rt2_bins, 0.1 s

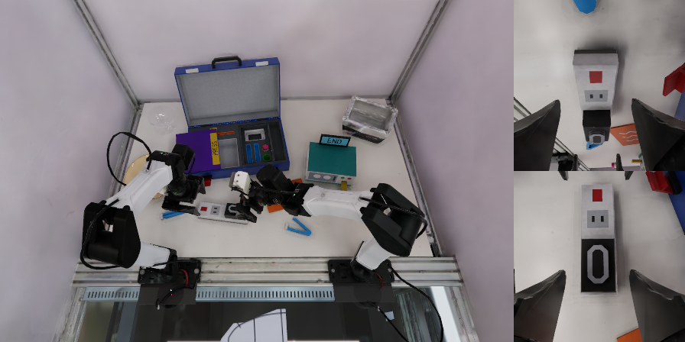R 191 75 107, 13 85 -50, 99 -15 0, 65. L 210 221 83, -1 1 -100, 99 -15 -1, 73. Camera -179 -3 962, 50 3 -86, 0 -100 -3

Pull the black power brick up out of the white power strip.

0 128 128 125 127 129 127 55 127 128 128 129 129 128 33
